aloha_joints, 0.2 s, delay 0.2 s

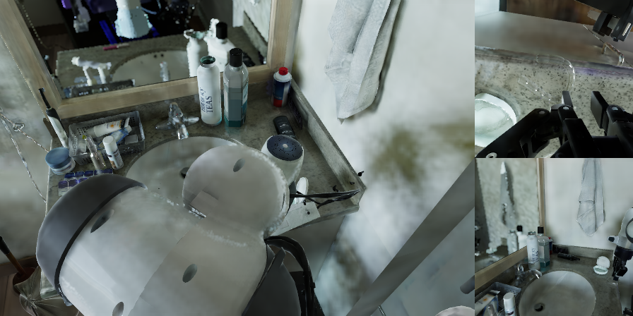R joints -19 -27 -20 -173 -4 152 -53, 281 -170 49, 15 5 -99, -32 95 0, 26. Camera -196 -47 853, 66 -8 -75, -11 -99 1
[-0.328, -0.476, -0.352, -3.013, -0.078, 2.658, -0.931, 0.29]

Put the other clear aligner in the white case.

[-0.316, -0.376, -0.377, -3.014, -0.068, 2.746, -0.941, 0.30]
